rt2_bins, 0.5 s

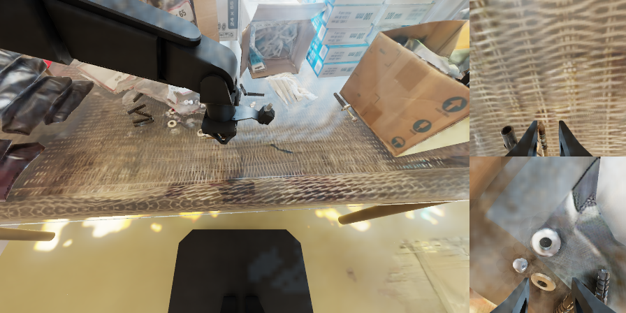R 499 -441 132, 10 14 -98, 81 -58 0, 35. L 460 53 12, 1 0 -100, -99 11 -1, 17. Base. Camera 219 26 332, 50 0 -86, 0 -100 0

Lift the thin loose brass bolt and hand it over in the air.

0 128 128 128 128 128 128 165 124 134 127 128 129 124 211 128 128 128
